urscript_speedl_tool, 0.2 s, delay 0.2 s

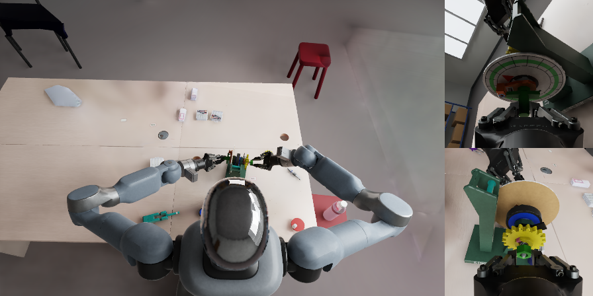R 162 1128 600, -67 70 27, 17 -20 96, 23. L 20 1131 628, 80 39 46, -10 84 -53, 18. Camera 1247, 1 85 52, 100 -1 0

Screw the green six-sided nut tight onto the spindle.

speedl(in_tool([0.002, 0.004, 0.003, 0.50, 0.02, 0.48]), a=5) # right
rq_move(255) # right
speedl(in_tool([0.001, 0.004, -0.001, 0.43, -0.01, 0.39]), a=5) # left
rq_move(255) # left
